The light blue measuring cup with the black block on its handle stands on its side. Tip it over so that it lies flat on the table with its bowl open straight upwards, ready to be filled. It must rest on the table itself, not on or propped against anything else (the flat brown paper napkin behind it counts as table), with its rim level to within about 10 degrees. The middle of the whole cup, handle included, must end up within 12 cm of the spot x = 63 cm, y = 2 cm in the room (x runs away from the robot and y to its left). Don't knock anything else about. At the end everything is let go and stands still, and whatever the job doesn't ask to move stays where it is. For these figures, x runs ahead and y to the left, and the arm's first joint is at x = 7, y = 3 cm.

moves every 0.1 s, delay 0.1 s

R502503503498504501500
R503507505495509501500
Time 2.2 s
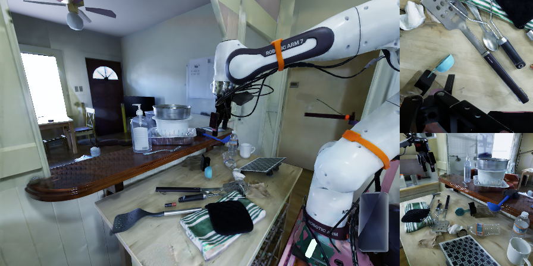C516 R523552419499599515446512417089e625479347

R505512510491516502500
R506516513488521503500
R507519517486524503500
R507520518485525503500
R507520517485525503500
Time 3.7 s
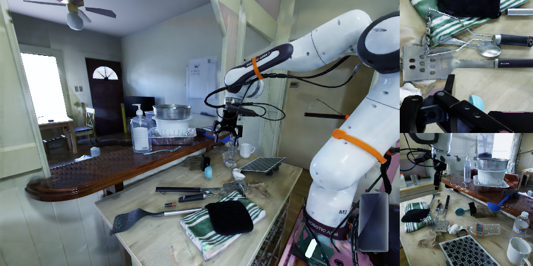C516 R531571434482595473403479489089e614475360

R503519518486526503500
R504520517486526503500
R504520517485527503500
R504520517485527503500
R504520517485527503500
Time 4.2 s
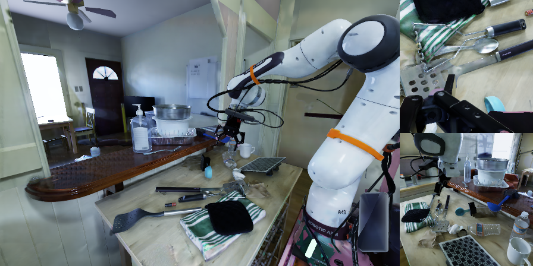C516 R533579440469588465406476524089e611475366

R503520517485526503500
R503520517485526503500
R503520517485526503500
R503521517485527503500
R503521517485527503500
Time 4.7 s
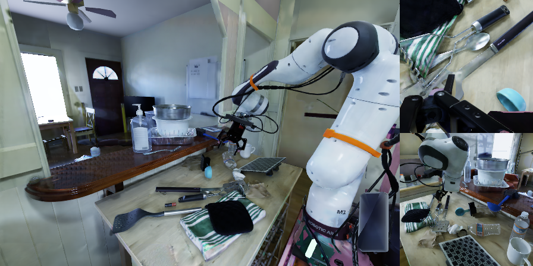C516 R535586445453580462419479555089e608475373

R503521517485527503500
R503521517485526503500
R503522517485526503500
R502522517485526503500
R502523516485526503500
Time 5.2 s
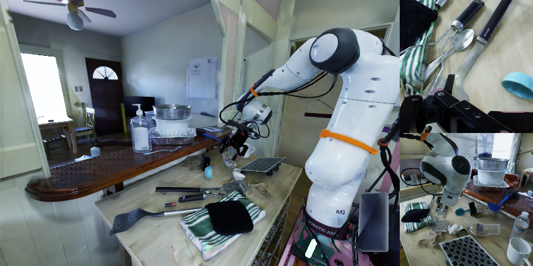C516 R536594450439571466442488580089e605476379

R501523516485526502500
R500523515485527502500
R499523515485527503500
R499523514485526503500
R500517511489519502500
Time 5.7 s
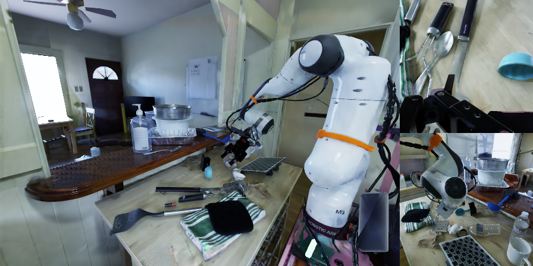C516 R535602454427564476470502595089e602478385

R500516510489518502500
R498513509490517502500
R498513508490517502500
R499510506493513501500
R498509505494511501500
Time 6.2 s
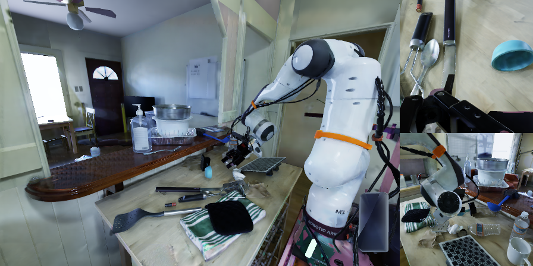C516 R534608456421560483488512599089e600479389

R497508505494511501500
R496508504493511501500
R495509503493511501500
R494510503493511501500
R495508502495509500500
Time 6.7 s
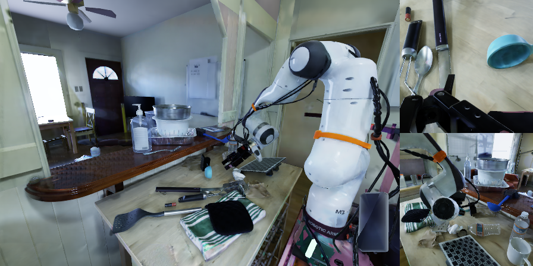C516 R533610457419557489499518598089e599480391

R497506502496506500500
R498503502497504500500
R498501502498503500500
R498500502498503500500
R498500502498503500500
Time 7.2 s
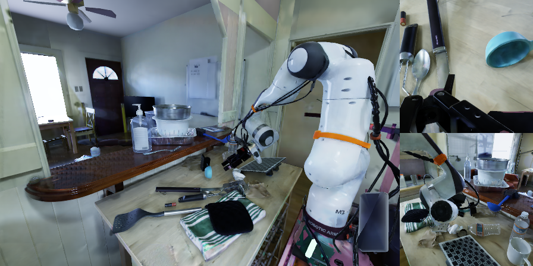C516 R533612457418557490502520598089e598480392

R499501502
hold
hold
hold
hold
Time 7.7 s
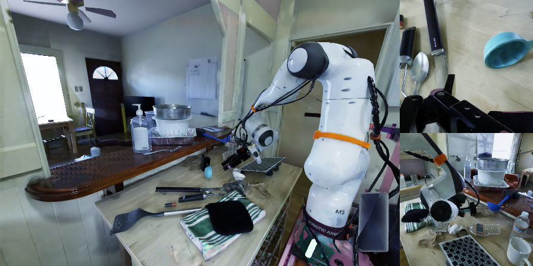C516 R533612458418557491504522597089e598480392

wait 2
R492504500500500500460
R485508499500501500460
R479513499501501500460
R475517499501501500460
R475519500502500500468
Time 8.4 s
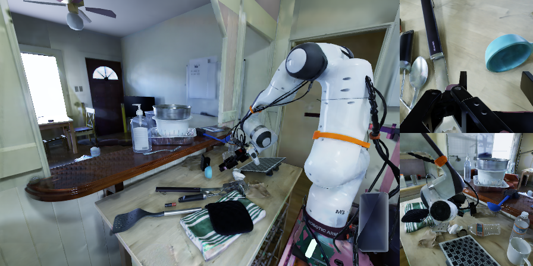C516 R528614457418556493507523597054e596481393

R476518502502499499478
R480517504502498499488
R483514505
R485511505503498500500
R489508506503499500500
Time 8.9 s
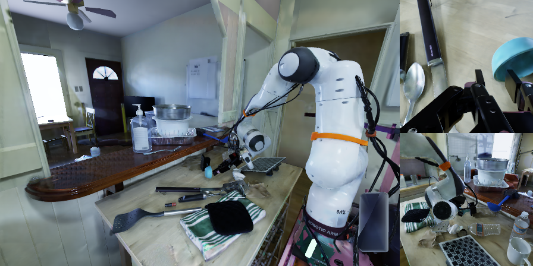C516 R521619455418557492507524597032e591483397

R490507505503499500500
R491506505
R490507504503498500500
R489507504503498500500
R491506504502498500469
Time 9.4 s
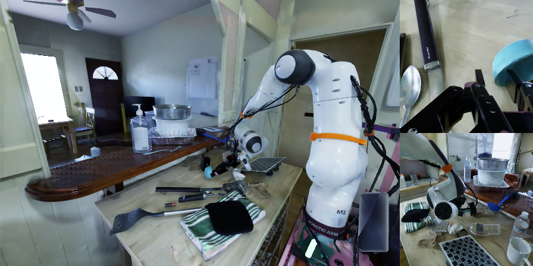C516 R518621455418557492507524597032e589485398

R494504505502499500469
R496503505503499500472
R497502505503499500483
R498502504502499500491
R498502503502499500491
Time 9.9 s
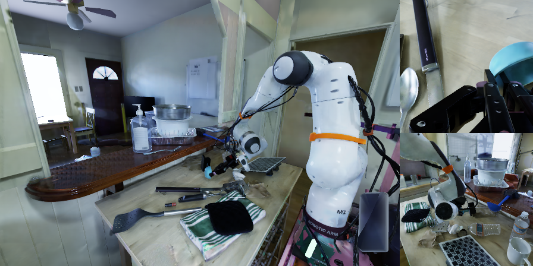C516 R517622456418556493507523597010e588485399

R498502503502499500491
R499503502
R500503502
R500503501
R501503501
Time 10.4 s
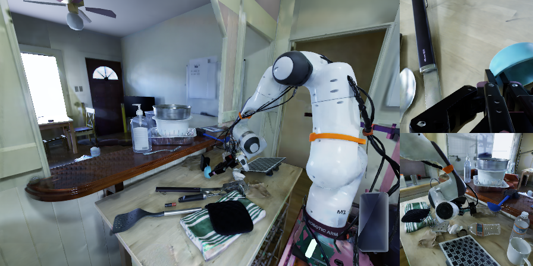C516 R516622457418556493506521598009e588485399

R501503500
R502502500
R502502500
R502502500
R502502500
R502502500
R502502500
R502502500
R502502500
R502502500
R502502500
R502502500
R502502500
R502494499500500497492
R502487499502499495492
R503484497505498489492
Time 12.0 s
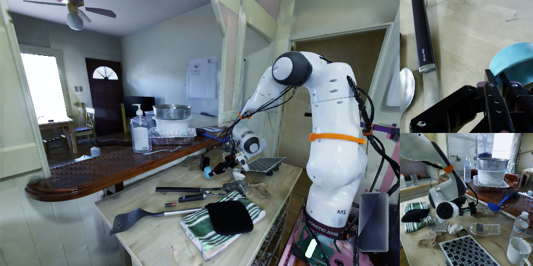C516 R516622457418557493506520598009e588485398

R505480496507497483492
R506479494508496479492
R507477492509495477492
R507479490510495477492
R507481489510495477492
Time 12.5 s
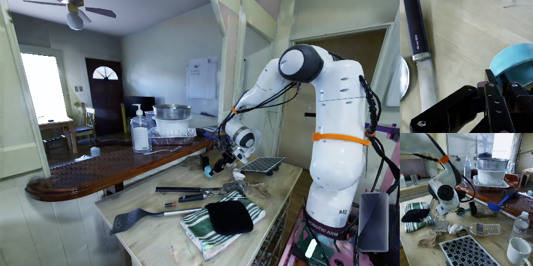C516 R518621458437577497506510599009e588482392

R507483489511494478492
R507483490511494478492
R506483491511494479492
R506484491511495479492
R505484491511495479492
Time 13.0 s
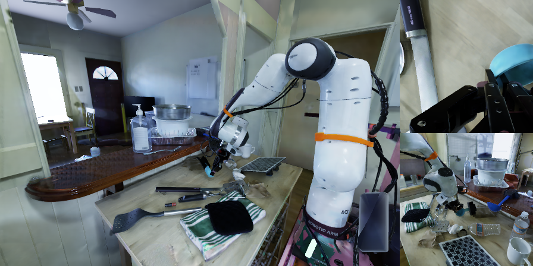C516 R520621457465594503501496600009e587481387

R505484491510495481492
R506484493509496486492
R507484495509496485492
R508484496510496482492
R508484496510496479492
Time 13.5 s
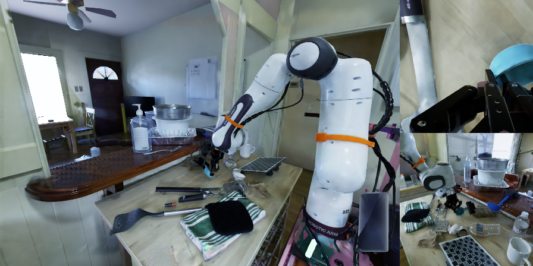C516 R520622455487598513493486599009e587481386

R505483498510496478492
R502482502511496477492
R501484505512496476492
R500486508512496475492
R499489510513495475492
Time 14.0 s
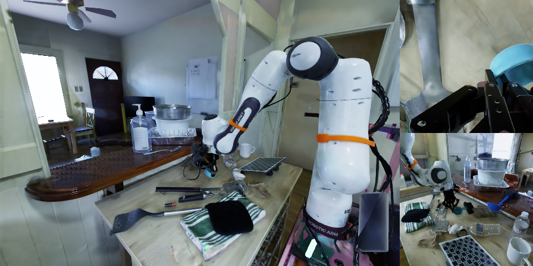C516 R522621453515596523482480596009e583482385

R497490511512495476492
R496491512512495477492
R495492512511496481492
R495493512510497484492
R496494511508497488492e478510496
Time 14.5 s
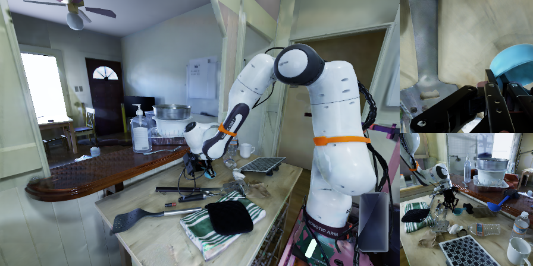C516 R521623454538586534472476593009e573486385

R497494511507498490492e482508494
R498493510506498493492
R499493509505499496492
R500495508503498498492
R501493508503498498492
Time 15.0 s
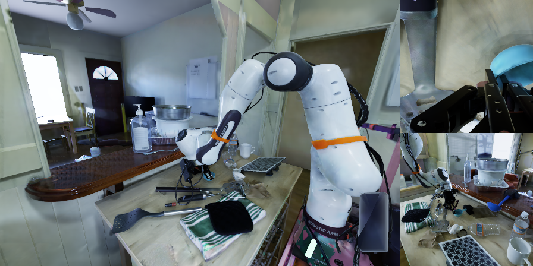C516 R520626454544582538469474592009e566490384

R502495508502498498492e497500493
R502497508502498499492e495501492
R501497506
R499497503
R500497502
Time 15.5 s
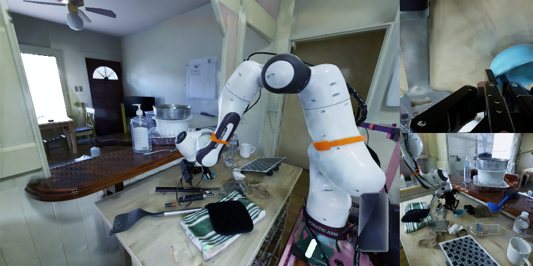C516 R520626456545580540468472590009e564491383

R500497502
R500497502
R500497502
R500497501
R500497500
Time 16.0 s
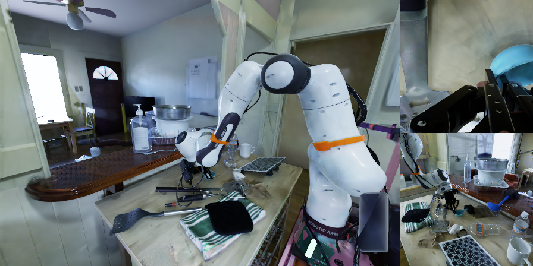C516 R520626456545580541468472590009e564491383

R500497500
R500497500
R500497500
R500497499
R500497499
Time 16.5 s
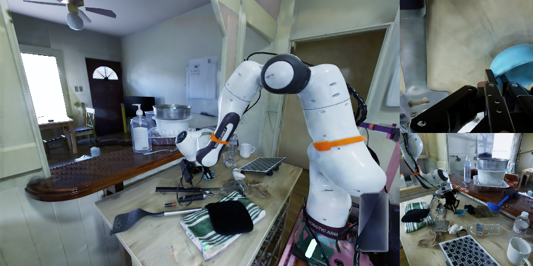C516 R520626456544580540467473591009e564491383

R500497499
R500497499
R501497499
R501497498
R501497498
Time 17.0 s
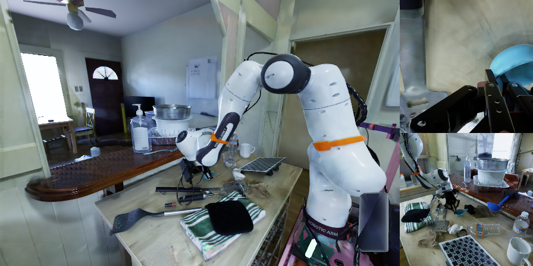C516 R520626457544581540467473591009e564491383

R501497498
R502498498
R503499498
R503499498
R502499499
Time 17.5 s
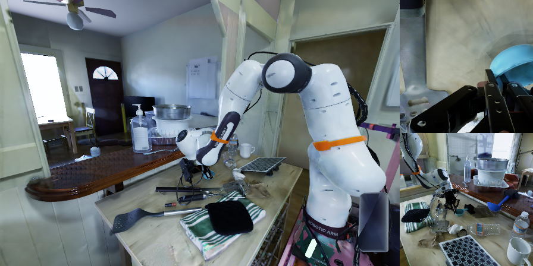C516 R520625456543581540467473591009e564490383

R502499500500500499523
R501499500501501499523
R501499501501500499522
R500500501501500499512
hold
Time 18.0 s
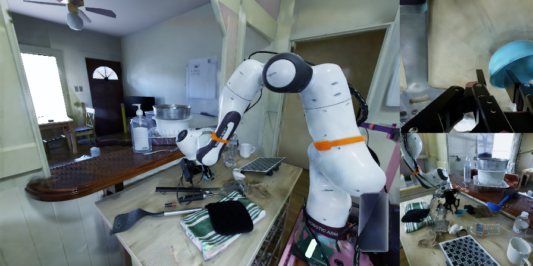C516 R520625456544581540467473591032e565490383

hold
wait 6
R494491497
R490480492
R485462485
R483447480
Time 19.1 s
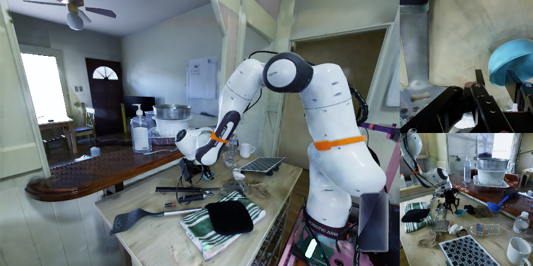C516 R519622455545580541467473590032e567489381

R486436477499501501540
R492431476498501502540
R500431477497501502540
R505432479496500502540
R506454483495500501534
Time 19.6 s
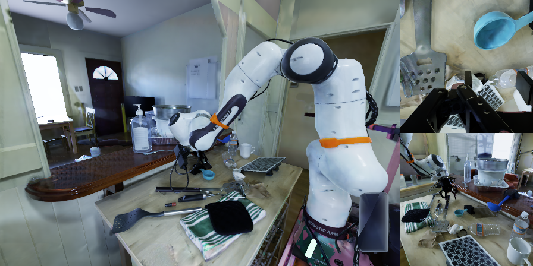C516 R515597449545578543467470589065e576483377

R505475487495500501524
R503493490495500501514
R503504491496500500505
R503506491496500500500
R502506492496500500500
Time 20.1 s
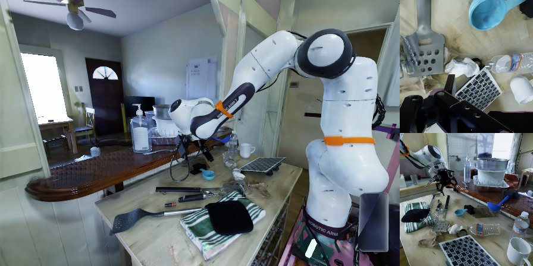C516 R516590448545579542468470590088e582480376

R501504493496500500500
R500502496
hold
hold
hold
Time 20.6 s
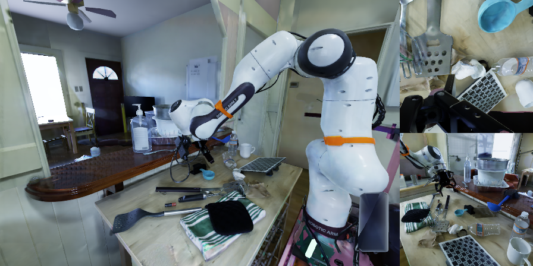C516 R516591446545580539467474591088e582480376

hold
hold
hold
hold
hold
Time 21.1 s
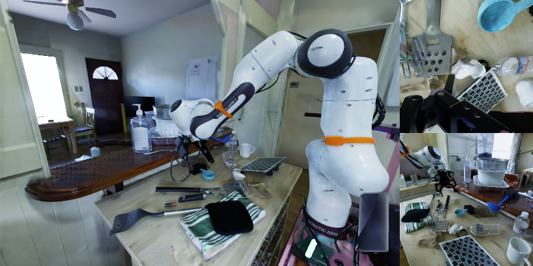C516 R516591446545580539468474591088e582480376

hold
hold
hold
hold
hold
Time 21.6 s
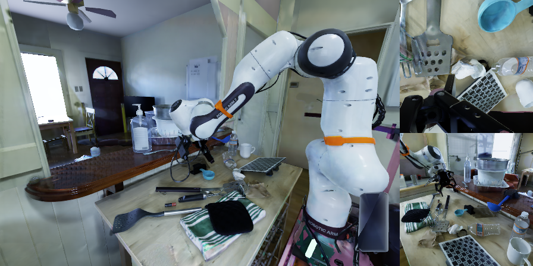C516 R516591446545580539468474591088e583480376

hold
hold
hold
hold
hold
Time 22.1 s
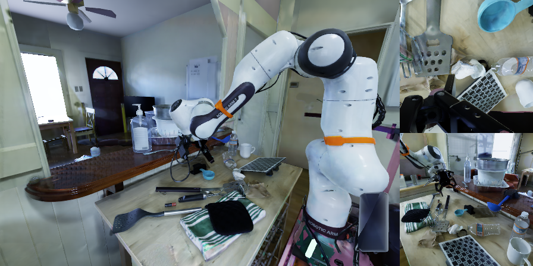C516 R516591446545580539468473591088e583480376

done
